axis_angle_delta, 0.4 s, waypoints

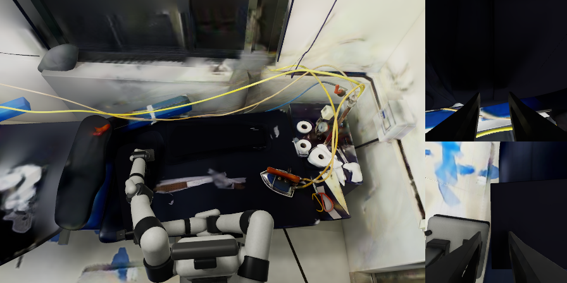R 163 348 87, 1 40 -92, 98 16 8, 34. L 609 343 88, 51 18 -84, -10 98 15, 35. Camera -97 -33 1386, 51 -1 -86, -7 -100 -2

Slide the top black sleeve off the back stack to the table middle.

right position: -0.1 0.1 0.1; rotation: 0.10 -0.02 0.99 0.5; gripper: 3.5
left position: 0.3 -0.3 0.2; rotation: -0.28 -0.95 -0.11 0.5; gripper: 3.5
